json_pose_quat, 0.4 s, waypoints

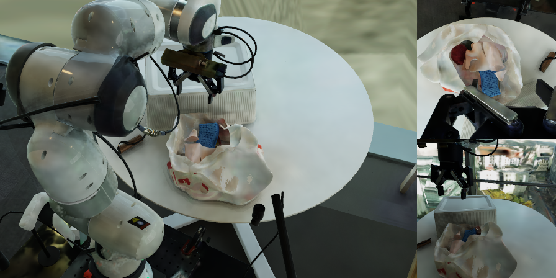R 439 57 304, -16 -2 -99, -17 99 1, 84. Camera -307 -410 1200, 55 31 -77, 50 -87 1
{"arm": {"position": [0.439, 0.057, 0.304], "rotation": [0.080, 0.083, -0.993, 0.003], "gripper": 0.084}}

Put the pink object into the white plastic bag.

{"done": true}
